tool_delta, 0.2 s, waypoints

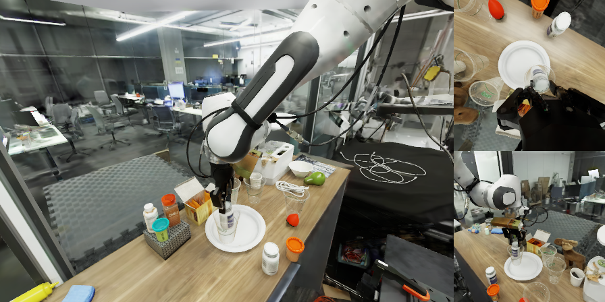R -23 398 476, 1 100 -2, -36 -1 -93, 39. Camera 541, -2 40 92, 100 5 0

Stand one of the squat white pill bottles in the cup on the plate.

R499501521501499503461
